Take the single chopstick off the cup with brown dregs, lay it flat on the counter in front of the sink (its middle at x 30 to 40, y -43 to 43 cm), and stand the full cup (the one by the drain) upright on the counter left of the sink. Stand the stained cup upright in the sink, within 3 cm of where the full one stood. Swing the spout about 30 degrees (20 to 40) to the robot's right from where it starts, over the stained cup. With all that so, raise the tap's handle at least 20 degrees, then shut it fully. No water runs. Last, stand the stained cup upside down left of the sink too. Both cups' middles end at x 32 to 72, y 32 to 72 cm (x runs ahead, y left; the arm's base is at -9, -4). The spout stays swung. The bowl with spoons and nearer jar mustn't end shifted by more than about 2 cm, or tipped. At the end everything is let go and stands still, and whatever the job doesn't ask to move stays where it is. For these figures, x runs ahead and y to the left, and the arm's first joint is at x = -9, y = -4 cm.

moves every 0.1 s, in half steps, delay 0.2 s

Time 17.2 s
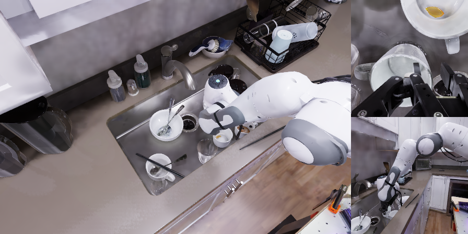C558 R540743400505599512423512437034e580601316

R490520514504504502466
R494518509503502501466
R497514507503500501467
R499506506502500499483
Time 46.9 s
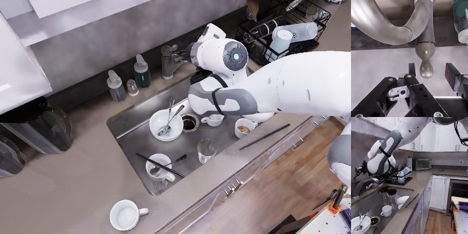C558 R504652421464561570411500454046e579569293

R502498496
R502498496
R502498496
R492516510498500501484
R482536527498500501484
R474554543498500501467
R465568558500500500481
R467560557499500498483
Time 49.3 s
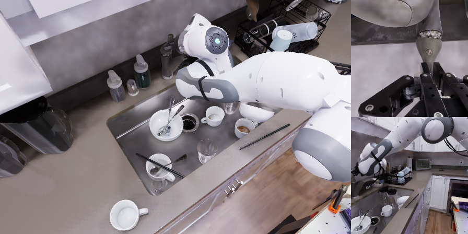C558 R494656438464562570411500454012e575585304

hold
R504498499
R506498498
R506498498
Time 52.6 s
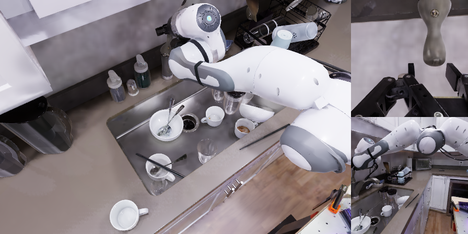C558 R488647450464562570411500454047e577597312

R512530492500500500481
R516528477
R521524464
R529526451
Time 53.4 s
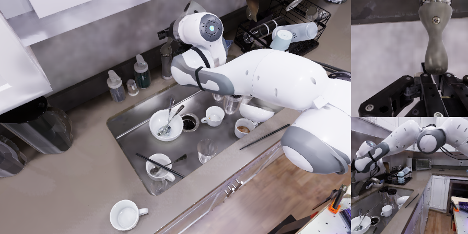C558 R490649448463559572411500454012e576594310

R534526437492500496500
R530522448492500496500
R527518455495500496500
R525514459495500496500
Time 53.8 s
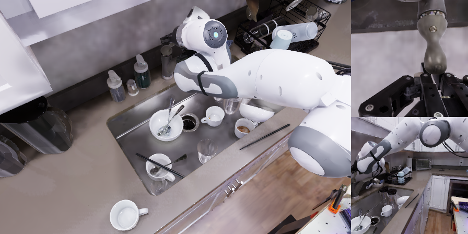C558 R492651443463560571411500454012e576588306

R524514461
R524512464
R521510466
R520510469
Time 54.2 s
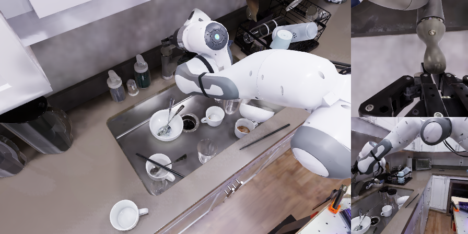C558 R493652441463560571411499454012e576587305

R520508469
R518508470
R519510472
R521514478
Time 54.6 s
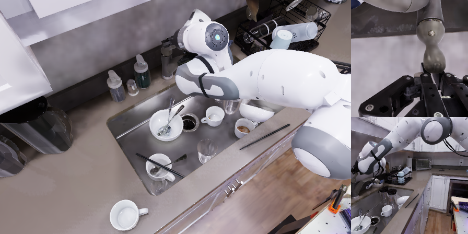C558 R493652440463560571411499454012e576585305

R526522489
R525526497
R518530502
R509526503
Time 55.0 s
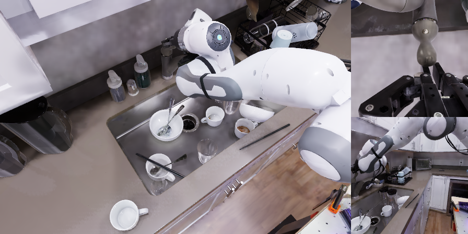C558 R494650436463561570411499454012e576582302

R501522502
R502518503
R501514504
R501514504
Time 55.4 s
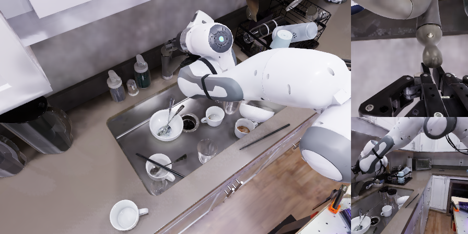C558 R496651436464561570411500454012e577581302

R501514504
R501514504
R501514504
R501514504
R501514504
R501514504
R501514504
R501514504
R497496507
R495476511
R506452488
R518428466
R522442441496512501500
R520466420491522504500
R511528407484542509500
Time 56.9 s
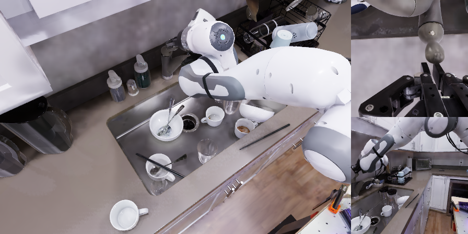C558 R497649435465562570411501455012e576579300

R498582406479558512500
R490614415480568514500
R481624430486570512500
R481618452490572510500
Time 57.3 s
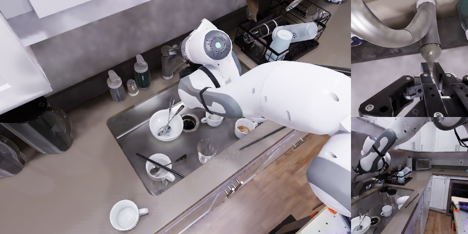C558 R503655421479570568403495475012e570575286

R487610470490574510500
R496590488490576510506
R499576498487578509506
R506566505487580509510
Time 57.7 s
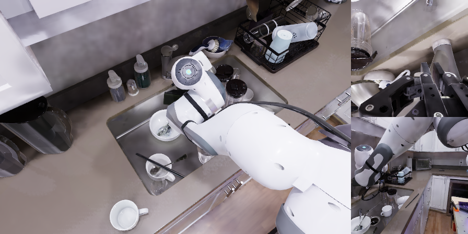C558 R506676409502578562402491515012e559587274

R507562507485580510505
R510564510485580510508
R512568511484580509500
R515574511484578509508
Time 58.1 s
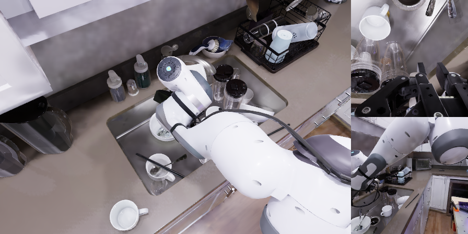C558 R513688405522586546417492555022e556597276

R513584508484578509500
R515600507486566507506
R513614505489554505500
R514636503497534502500
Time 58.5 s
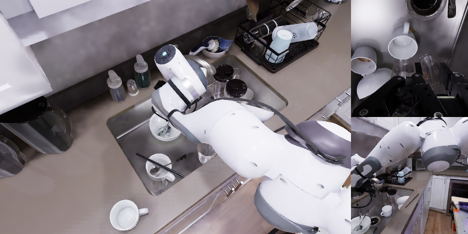C558 R521698403533592523447498585030e558605288

R515652497502520499500
R515662494506510498500
R514664495509504499500
R508632504509502499500
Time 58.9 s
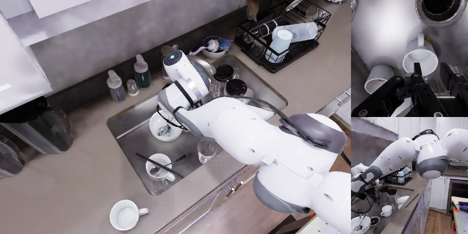C558 R527717402534593510464504593032e561614297

R506598513507502500500
R494552516508502502500
R479522519508502504500
R471506515506502505500
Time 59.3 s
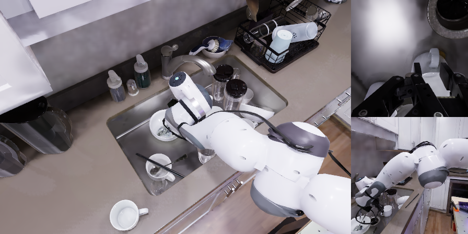C558 R533736400536593510464504593032e561624297

R469502512505502504500
R471502510505502504500
R474504511505504504500
R478506510
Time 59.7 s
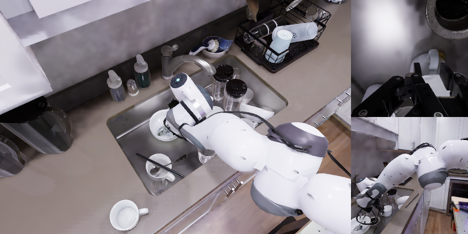C558 R533737401536593511464503593032e562625298

R484506509
R492506506
R498504504
R500502500
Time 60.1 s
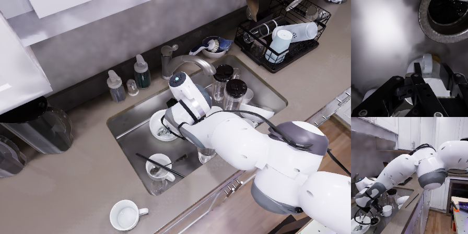C558 R530738402534593512466500594032e563626299

hold
R504494499
R506492501
R506494501
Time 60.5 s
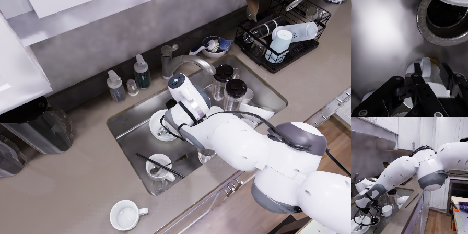C558 R529739402534593512466500594032e563628300

R504494499
R503494501
R502494499
R502494499
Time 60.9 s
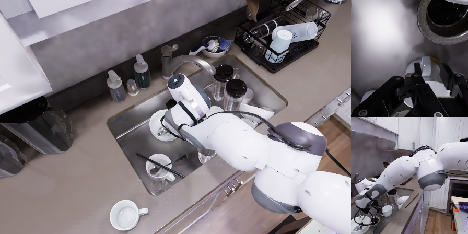C558 R530739402535593513466500594032e563628300

R501496497
R501496497
R501496497
R503516498500496500500
R506536498500492500500
R513554501500492500500
R521572505500492500500
R517562510500492500500
R511548512501492502500
R499532513502492503500e515512519
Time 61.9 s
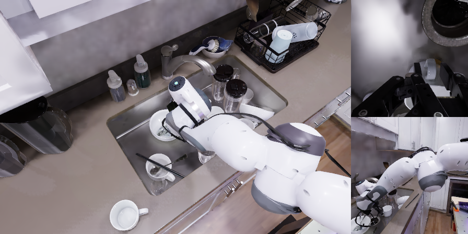C558 R532743401536593512465501594032e564629300

R492520513502492503500e513504518
R488516508501496504500
R487508506500498507500
R490504507501500504468
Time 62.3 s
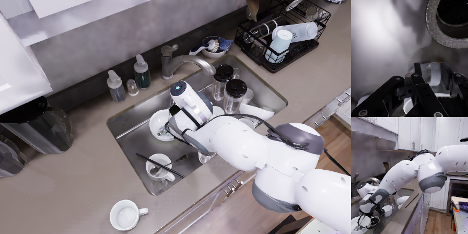C558 R534747402537592514463501593032e565632301

R495502503499500503468
R499502498498500501469
R501502497500500500485
R501502497500500500486
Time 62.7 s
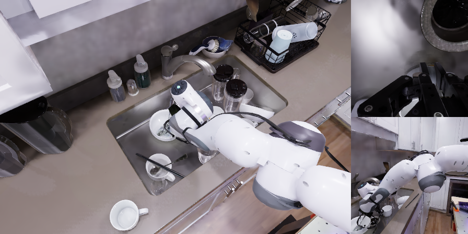C558 R532747403535593514462500593014e566632303

R501504497500500500486e503488508
R492472491e493462497
R481442484
R477412477
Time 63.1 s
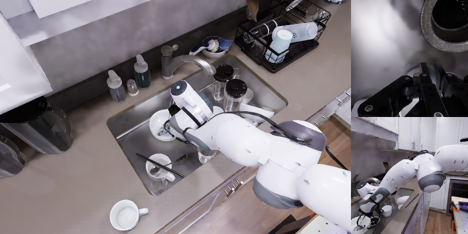C558 R532748403535593514462500592014e566631303

R477390474
R491410472
R505440472498502494490
R520468479497502492490
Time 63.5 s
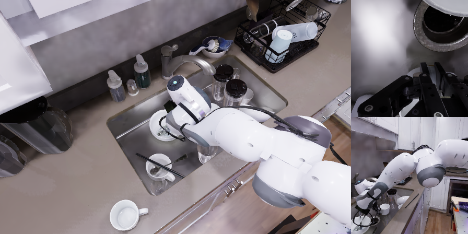C558 R526738402532594515461498592014e565625302

R527488486499502491490
R529494492500500493490
R523492494500500493490
R515488497
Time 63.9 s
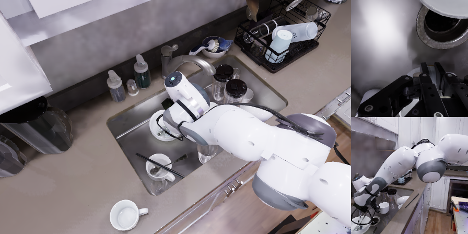C558 R525734400532594514462499593014e563620300

R507484500
R503484501
R502490499
R502496499
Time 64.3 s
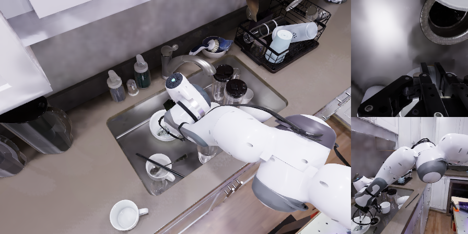C558 R527734400534593514462500593014e562619299

hold
R501504502
R500504500
R498504501
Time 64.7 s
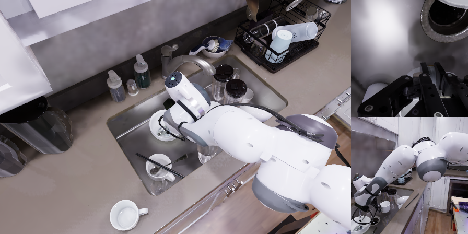C558 R528732399535593514463500593014e562618299

R498504501
R498504501
R498504501
R498504501
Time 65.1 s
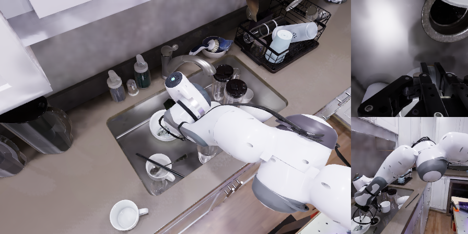C558 R528732399535593514462500593014e562618299

R498504501
R471470469495498513490
R447438437488498525490
R422406405482498537490
R410382380476500543490
R409372368473500545490
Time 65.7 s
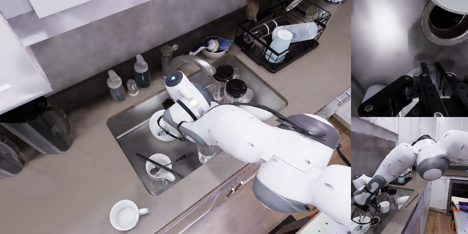C558 R524730397531594513461500592014e562614297

R414372365473500545490
R417378370473498548490
R419384376474498550490
R418386384473498555490
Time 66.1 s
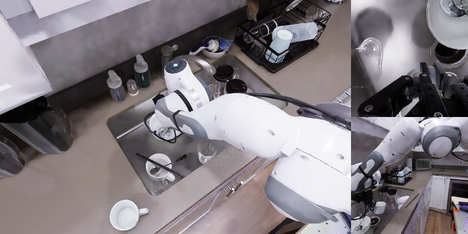C558 R510712381511599501459504591014e562594290

R415386391471500559490
R408386398466500567490
R405384408464500574490
R403384416460498579490
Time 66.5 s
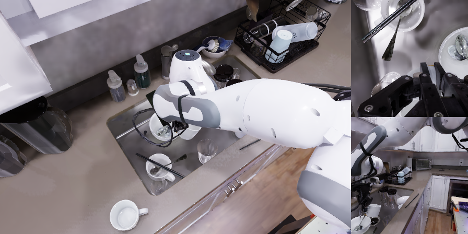C558 R497697362486598486455506589014e569577287

R403382423459498582490
R399390424458498580490
R394396425459500577490
R383416423461500571490
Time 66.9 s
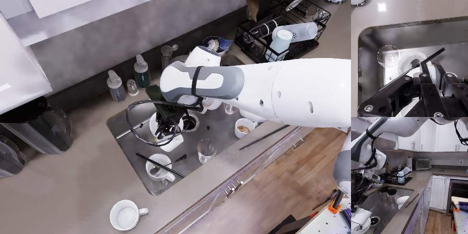C558 R482682348452581466449507586014e577569289

R374434424465500566490
R363462425469500558490
R352486427470502552490
R341502435471502549490e451606549
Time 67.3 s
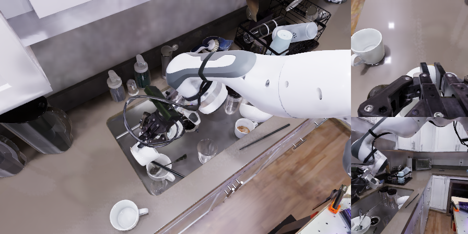C558 R466671333430552451445505583014e579569293

R333508441471502549490e443630551
R328508449470502552490
R328504456469504553490
R368512485475506541490
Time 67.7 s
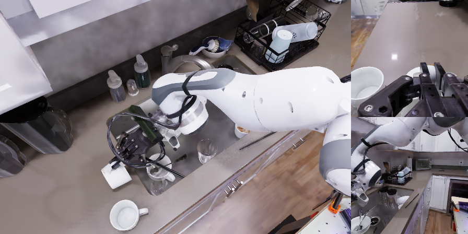C558 R447672315423529443441503581014e573579296

R408518510482508530490
R443522534488508518490
R465518544492508513490
R475504544492508510490
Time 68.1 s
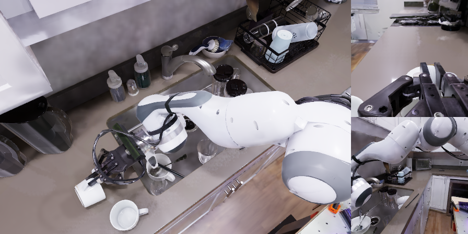C558 R431678305421511440440501580014e566596299

R481504542495510506490
R486506539495510506490
R488506540496510505490
R506510551496510505490
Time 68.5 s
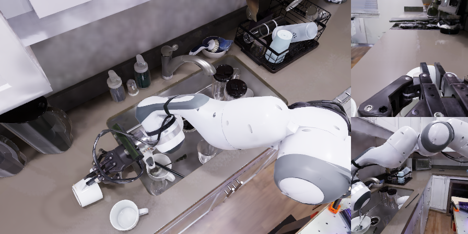C558 R429679306421508440440500580014e565601300

R524514563496510505490
R541522574495510503490
R553528577495508503490
R558538574496508501490
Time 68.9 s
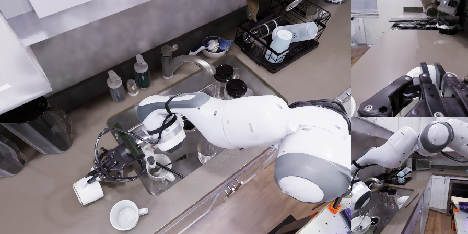C558 R430679308420507440440499580014e566601301

R562546569497508499490
R560558563499506498490
R561570557499506496490
R560584556501506494490
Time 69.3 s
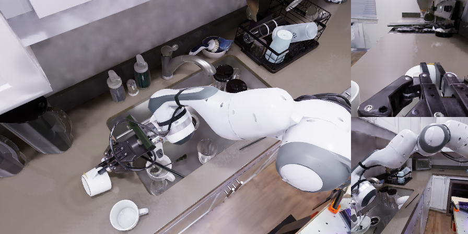C558 R437679316419503441441500581014e569601305

R558594552503506493490
R553602548504504492490
R550608544504504492490
R539604536503504493490
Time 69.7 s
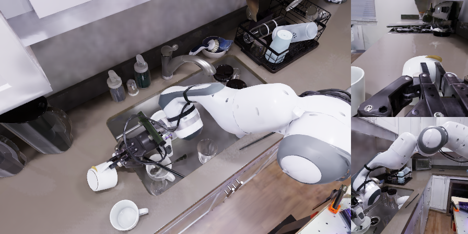C558 R445683322419502442442500581014e571602308

R530594530
R521584527
R518574529
R508554529
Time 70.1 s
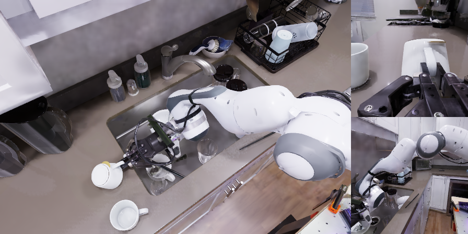C558 R451694325418504442442500582014e572606310

R502538528
R499526527
R498520526
R498518526
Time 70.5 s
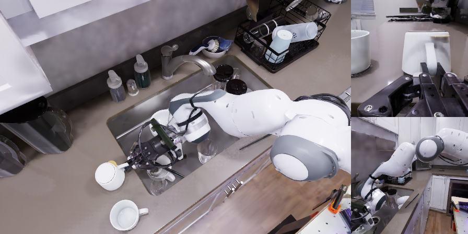C558 R453699325418504443442501582014e572610311

R497516524
R498512521
R497506514
R497502507
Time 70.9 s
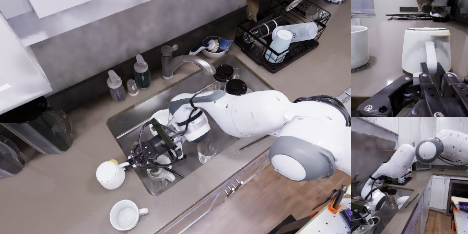C558 R453701327418505443443500582014e573612312

R497496502
R496494498
R496492498
R498492497
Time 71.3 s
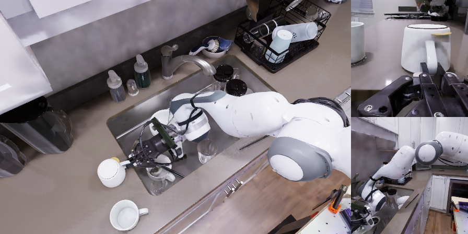C558 R453703329418505443443499582014e573614312

R498492497
R498492497
R498492497
R498494497
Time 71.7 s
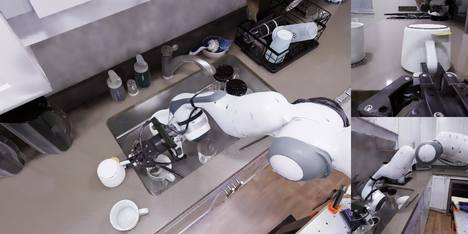C558 R453702329418505443443500582014e573614312

R498494497
R499494498
R501494497
R502494499
R502494499
R502492499500500500531
R502492499500500500531
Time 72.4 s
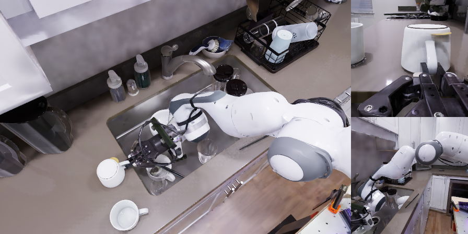C558 R452702329418505443443500582014e573614312

R502492499500500500531
R503496498500500500521
R525478507499500498508
R544458521
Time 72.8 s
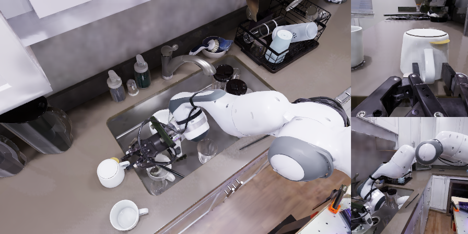C558 R452700329418505443443500582041e573613312

R563426534506500488500
R575400545512498482500
R583380547519498472500
R586370543523500467500
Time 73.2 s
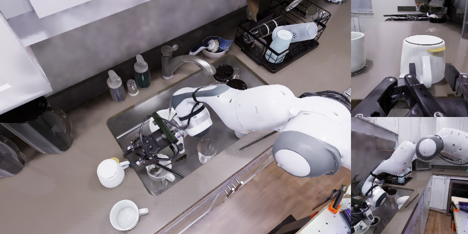C558 R455695332418507443443500582045e575606312

R564408526518502473500
R543452506512502482500
R525496490505500489500
R511528488503500493500
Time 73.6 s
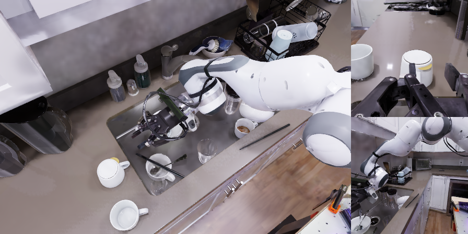C558 R465676340420522444443500582045e580586309

R504536492
R500530500
R496518505
R496510508
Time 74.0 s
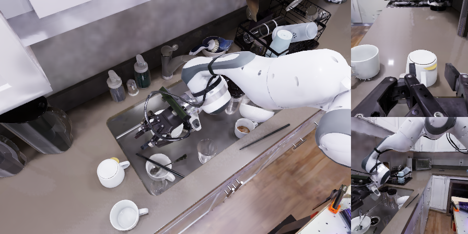C558 R467675338420525445443502582045e582580307

R493504507
R493500507
R492500506
R493500505
